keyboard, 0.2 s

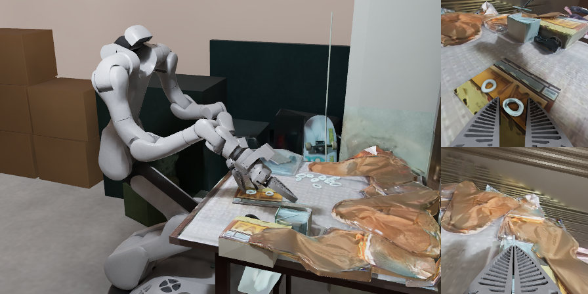R 255 724 1454, 77 55 -32, -28 -16 -95, 0. L 126 828 1761, 35 67 -66, -89 1 -46, 52. Camera 851, 0 34 94, 100 0 0

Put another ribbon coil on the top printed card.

R> a11 w24 i2 q3 L> d1 r24 w6
